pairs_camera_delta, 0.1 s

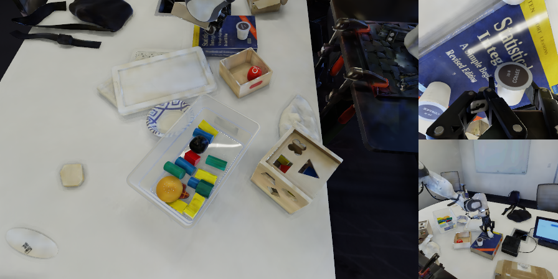R 12 -426 863, 20 16 97, -84 -48 25, 47. Camera 647, -1 -45 -89

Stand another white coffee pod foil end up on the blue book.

position x=-2 y=-1 z=+2 rotation rx=+0.0 ry=-0.2 rz=-0.5 grip=-41
